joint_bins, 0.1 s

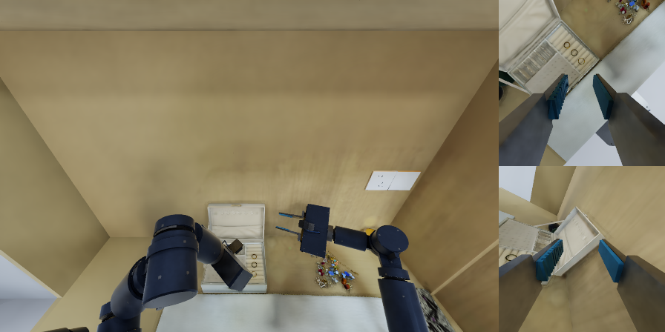R joints 125 -112 102 84 49 -80 85, 576 -119 209, 42 90 -14, 80 -29 53, 45. L joints -116 -116 159 -112 -6 123 -32, 419 35 200, 29 -29 -91, -71 -70 0, 31. Torso joints 557. Base. Camera 145 1 716, 85 0 -52, 0 -100 0

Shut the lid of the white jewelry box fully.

126 125 130 118 127 139 146 125 128 128 128 128 128 128 128 86 128 128 128 128
